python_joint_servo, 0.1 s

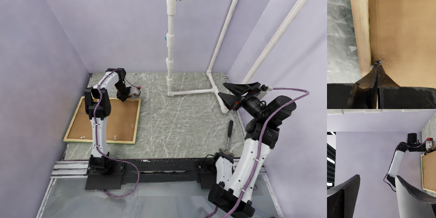R joints -33 43 58 -16 -63 89, 230 -256 422, 86 50 -1, -1 0 -100, 52. L joints -6 138 118 -73 11 85, 450 262 30, -6 -20 -98, -100 1 6, 0. Camera -123 6 855, 52 -3 -86, -2 -100 2
right.servo_j([-0.579, 0.747, 1.006, -0.285, -1.103, 1.559])
right.gripper.move(0.052)
left.servo_j([-0.104, 2.402, 2.053, -1.273, 0.198, 1.479])
left.gripper.move(0.000)

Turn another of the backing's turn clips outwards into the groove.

right.gripper.move(0.053)
left.servo_j([-0.116, 2.450, 2.019, -1.291, 0.231, 1.745])
